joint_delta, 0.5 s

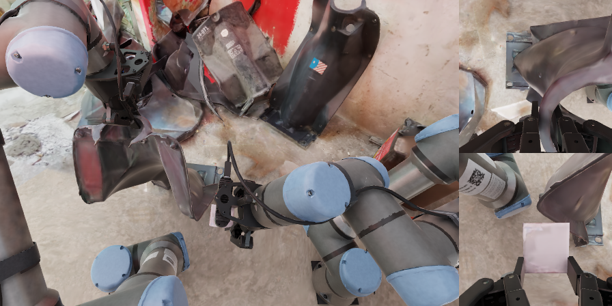R joints 24 -57 -108 -89 71 22, 78 23 405, 21 36 -91, 98 -6 20, 49. L joints -72 -63 -78 -128 81 113, 261 252 529, 7 -14 -99, -99 9 -8, 16. Camera -134 40 980, 57 -2 -82, 1 -100 3

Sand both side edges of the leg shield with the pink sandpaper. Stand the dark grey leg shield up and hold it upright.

R407495487598623590489 L500500500500500500484
